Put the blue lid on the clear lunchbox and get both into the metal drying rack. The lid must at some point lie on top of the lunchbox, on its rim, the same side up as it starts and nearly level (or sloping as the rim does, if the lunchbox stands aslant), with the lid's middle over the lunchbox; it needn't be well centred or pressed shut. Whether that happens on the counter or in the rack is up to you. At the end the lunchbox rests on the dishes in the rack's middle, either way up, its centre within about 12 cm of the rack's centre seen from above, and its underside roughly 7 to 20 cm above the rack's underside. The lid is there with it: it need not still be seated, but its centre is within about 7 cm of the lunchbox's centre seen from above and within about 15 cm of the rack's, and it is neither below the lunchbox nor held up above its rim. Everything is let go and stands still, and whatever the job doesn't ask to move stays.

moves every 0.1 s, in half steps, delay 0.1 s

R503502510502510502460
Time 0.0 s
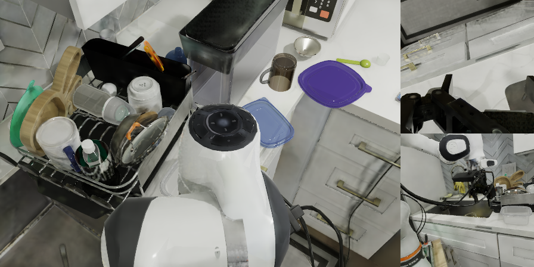C552 R503657315496600508416501445086e524564195

R504502520502520502460
R508506539507540505460
R512508557509556507470
R515510571511570509478
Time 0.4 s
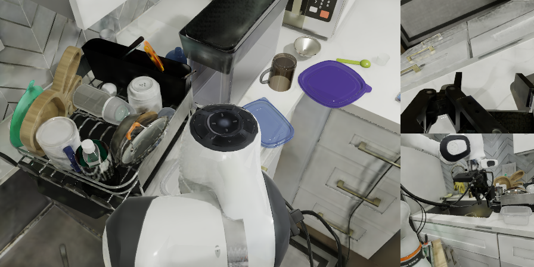C552 R504658318496599511409501458056e523564197

R516510581511578511487
R515508587511582513500
R515506591511584513500
R515506591511584513500
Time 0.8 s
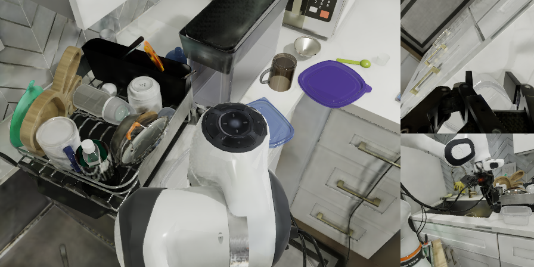C552 R507660329497598519400498495043e520563202

R515508591509584513500
R513508585509578511500
R512506579509572511500
R509504565507558509500
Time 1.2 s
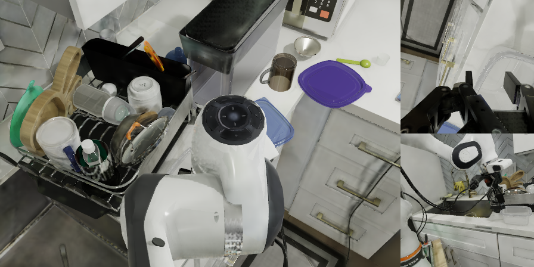C552 R509661338500597524405492530043e517561209

R507502554505544508500
R506498538504528504500
R505496526502518502500
R504494518502510500500
